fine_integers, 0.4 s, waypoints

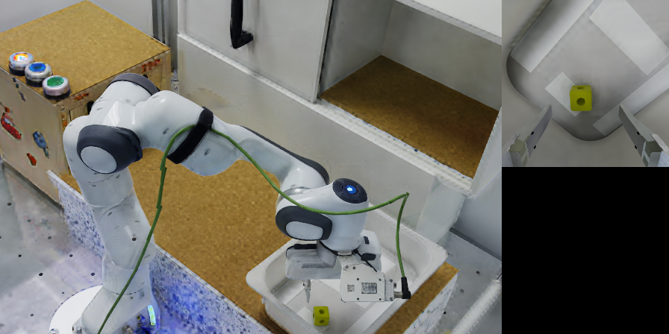R 223 -428 83, 0 1 -100, 70 -72 0, 80. Camera -635 -896 1279, 58 48 -65, 67 -74 5
22265,-42820,8300,-29068,-11828,-94,7960

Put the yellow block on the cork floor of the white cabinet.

21336,-43002,3446,-28969,-12058,17,7960
